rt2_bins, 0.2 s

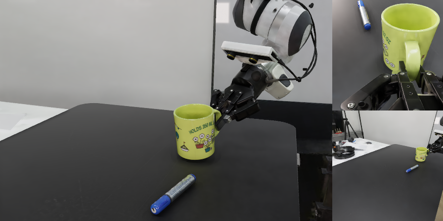R 408 -405 64, 43 72 -55, 87 -50 2, 18. Camera 264 328 316, 32 -90 -29, -94 -34 0

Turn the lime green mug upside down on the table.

0 127 128 144 102 143 125 255
